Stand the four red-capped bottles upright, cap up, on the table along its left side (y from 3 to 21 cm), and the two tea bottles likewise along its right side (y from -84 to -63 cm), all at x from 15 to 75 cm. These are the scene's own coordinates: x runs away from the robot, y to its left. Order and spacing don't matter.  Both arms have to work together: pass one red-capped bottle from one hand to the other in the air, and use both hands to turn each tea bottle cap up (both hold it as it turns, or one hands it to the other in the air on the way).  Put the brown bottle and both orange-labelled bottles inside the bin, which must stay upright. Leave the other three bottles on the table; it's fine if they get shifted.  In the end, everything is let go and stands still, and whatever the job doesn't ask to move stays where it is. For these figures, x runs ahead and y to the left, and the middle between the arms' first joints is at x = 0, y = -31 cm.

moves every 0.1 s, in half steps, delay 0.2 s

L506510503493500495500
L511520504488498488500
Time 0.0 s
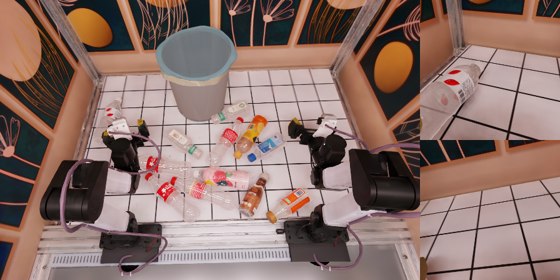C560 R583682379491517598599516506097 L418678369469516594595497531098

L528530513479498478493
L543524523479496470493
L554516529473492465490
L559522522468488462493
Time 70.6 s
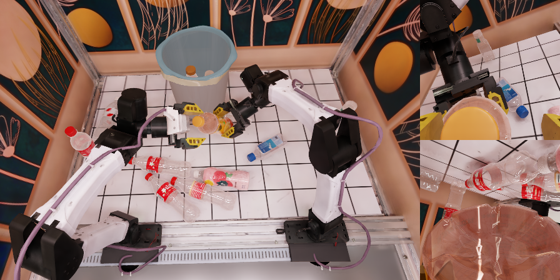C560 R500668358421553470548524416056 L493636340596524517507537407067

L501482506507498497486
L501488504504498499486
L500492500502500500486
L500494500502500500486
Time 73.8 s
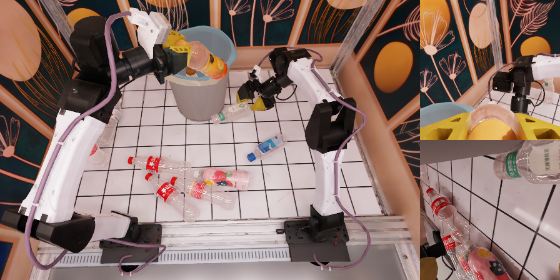C560 R525676387430570485565571527082 L485585365581509558557513419029

R530528536597396492500 L465536622469444503490
R526526539595396492500 L464558618466444506490
R522524538591394491500 L462572613464444506490
R518522540587396492500 L466586602462446508490
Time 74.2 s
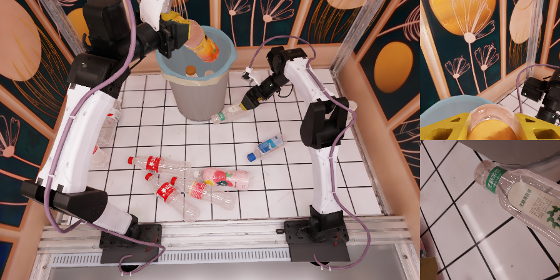C560 R528684393439578488540544581082 L482585383564515575575504435029

R515522541583398492500 L470592592462450506490
R512522535572408492500 L475592577464456506490
R509518532566414493500 L476592567467460504490
R504512525552432495500 L480572547473468504490
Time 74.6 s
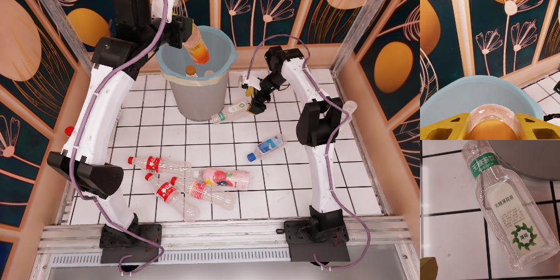C560 R531690398446584492495506600082 L480597400545531584589496454029

R502508523541448495500 L484556534479474503490
R501498518529466497500 L487530516487482502490
R499492516520480499500 L489512506493488503490
R500490514514488500500 L491504505498494502490
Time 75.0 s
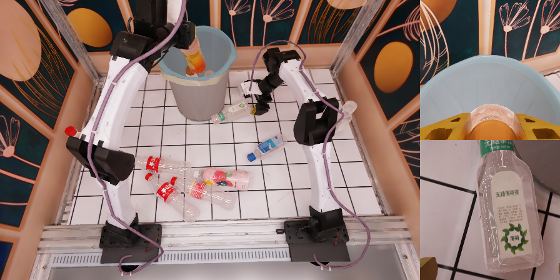C560 R532694401451587494465486592082 L479608408532543584594492468029

R500490512510494500500 L493502505
R500490512508496499500 L495504505
R500490512508496501500 L495504505
R500492510506498501500 L495504505
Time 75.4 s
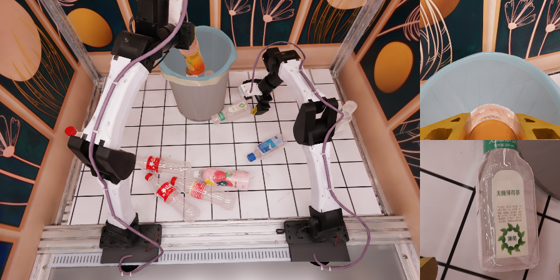C560 R532694401451587495459482590082 L479609408530544585595491470029

R500496502 L495504505
L497504504
L498504502
hold
